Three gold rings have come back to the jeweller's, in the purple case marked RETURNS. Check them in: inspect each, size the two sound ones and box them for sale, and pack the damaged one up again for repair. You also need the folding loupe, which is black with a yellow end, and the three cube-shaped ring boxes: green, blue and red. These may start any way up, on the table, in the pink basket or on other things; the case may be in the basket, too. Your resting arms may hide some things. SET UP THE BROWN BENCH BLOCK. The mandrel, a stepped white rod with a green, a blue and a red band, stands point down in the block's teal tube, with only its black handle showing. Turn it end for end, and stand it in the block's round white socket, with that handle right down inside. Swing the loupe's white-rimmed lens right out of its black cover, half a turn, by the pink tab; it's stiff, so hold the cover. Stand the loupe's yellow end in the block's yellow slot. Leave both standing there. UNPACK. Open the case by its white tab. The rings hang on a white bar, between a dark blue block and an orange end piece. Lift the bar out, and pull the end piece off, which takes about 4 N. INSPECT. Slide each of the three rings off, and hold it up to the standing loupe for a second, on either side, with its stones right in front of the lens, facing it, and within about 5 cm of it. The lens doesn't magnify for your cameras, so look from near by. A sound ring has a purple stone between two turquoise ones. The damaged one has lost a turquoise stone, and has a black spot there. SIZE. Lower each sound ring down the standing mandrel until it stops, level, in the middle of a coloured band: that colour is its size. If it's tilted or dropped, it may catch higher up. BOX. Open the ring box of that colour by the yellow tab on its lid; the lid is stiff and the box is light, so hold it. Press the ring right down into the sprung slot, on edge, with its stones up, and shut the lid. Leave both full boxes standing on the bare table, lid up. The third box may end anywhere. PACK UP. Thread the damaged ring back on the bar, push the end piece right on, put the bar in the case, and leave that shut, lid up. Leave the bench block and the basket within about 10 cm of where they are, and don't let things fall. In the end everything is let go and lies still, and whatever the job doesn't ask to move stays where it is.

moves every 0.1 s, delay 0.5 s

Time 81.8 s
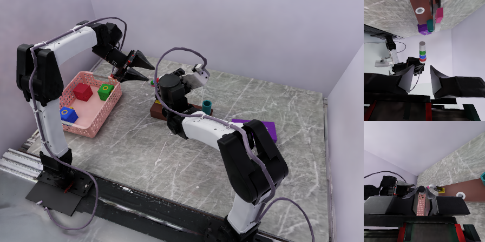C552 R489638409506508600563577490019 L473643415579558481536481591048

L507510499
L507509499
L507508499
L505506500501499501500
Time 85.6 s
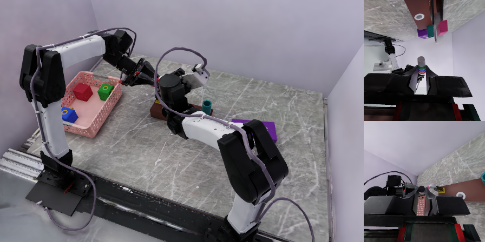C552 R489638409506508600563577490019 L480651413578560481536481591022

R500500500500500500522
R500500500500500500521
L500499502
R501503500 L499499504
R501503500 L499499504
R501503500 L500499504
R498498488499499498500 L500499504
R497493476500499496500 L501499503
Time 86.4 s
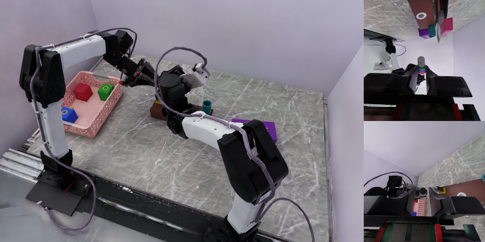C552 R489637410506507600563577491040 L481651412577560480537482591022

R503500472502496487500 L501499503
R510512471504493477500 L501499503
R520533479504492468500 L503504506517505501490
R525549487504491461500 L505508509532510502490
R529558492504491458500 L509510510545515503490
R532557494506491457500 L511508508552517504490
R532562495504491458500 L513507505554519505490
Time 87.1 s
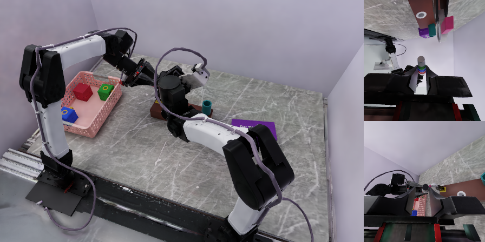C552 R488634406504505600564576493040 L481650412578560480537482591022

R531570494500491459500 L512508505554518505490
R529569493498492464500 L511511506553517506490
R526563492497493469500 L510514509552516507490
R516540494499494479500 L511513510553516507490
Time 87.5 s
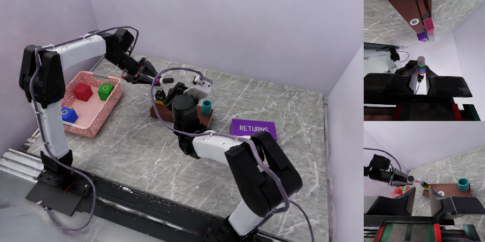C552 R497648399498502600587550501040 L482652414577563489544462581022

R507520495500495487500 L512510511554516506490
R502505496502497493500 L513508512555516505490
R501503496501498496500 L514504513556516505490
R502506496500499497500 L515502514557515504490
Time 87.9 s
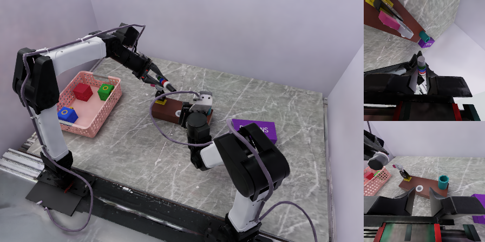C552 R507669398493507599599516506040 L486651412575566506557431545022

R502509495 L515499515557515503490
R502509496 L514498515557514503490
R502509497 L515494515558514502490
R501507499 L515492514558514501490
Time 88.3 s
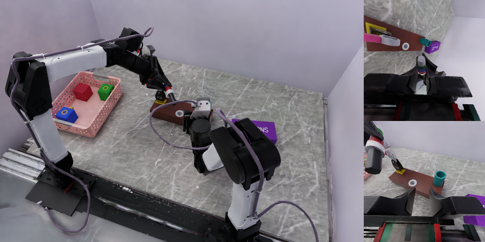C552 R509675397490508599599503510040 L490654411575563520564423501022

R501506499 L516489512559514501490
R501503500 L516488512558514500490
L516486511558513499490
L513494509551511498490
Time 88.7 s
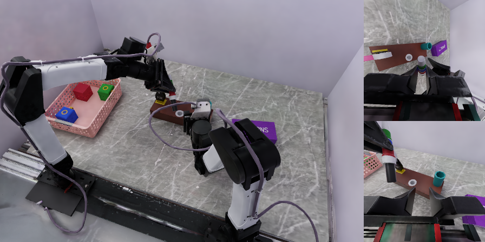C552 R510675397489507599599501511040 L493656410579553532562435456022

L511503506544509499490
L507515506529504499490
L504527506516501500490
L502526508508498500490
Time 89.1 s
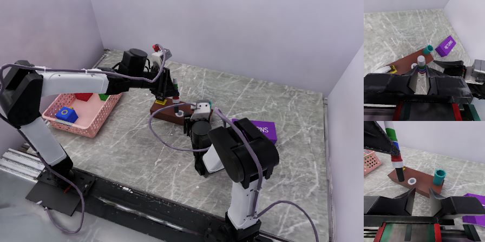C552 R510676396489509599599501511040 L497658409584540537552461424022

L501520507505497500490
L501509507505497499490
L501503507505497498490
L500505506504497499490
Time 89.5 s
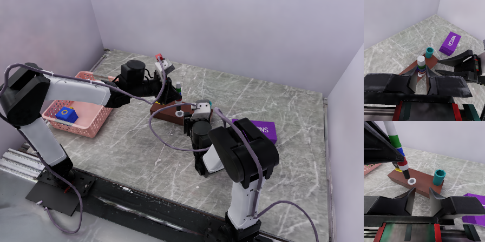C552 R510676396489509599599501511040 L500661408589525537539494408022

L500507506504497500490
L499508505503497500490
L499507504502497500490
L500503502
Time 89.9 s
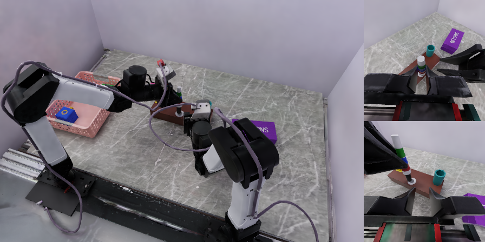C552 R510676396489509599599501511040 L500665408590526536539496408022

L501498501
L502496501
L501498500
hold
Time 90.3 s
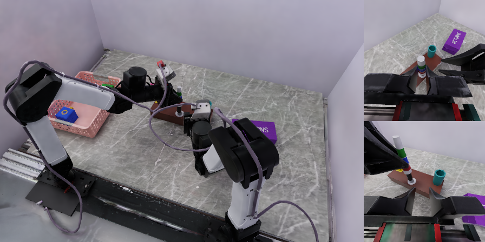C552 R510676396489509599599501511040 L500666409589524539540498408022

hold
hold
L501503498500501500490
L501506497501501499490
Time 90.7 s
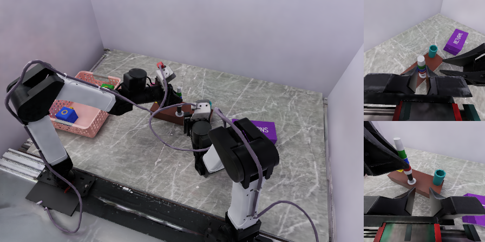C552 R510676396489509599599501511040 L500666410589523540542499409022

L501506497
L501509498
L500509499
L501508500500501500490
L500506499
L500504499
hold
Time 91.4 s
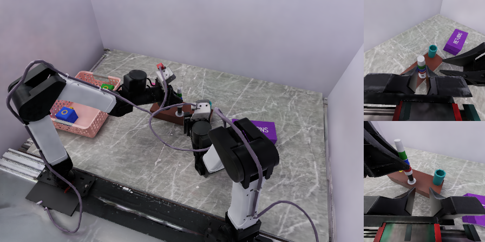C552 R510677396489509599599501511040 L501668409589522540541500409022

hold
hold
L499502499
L499502499
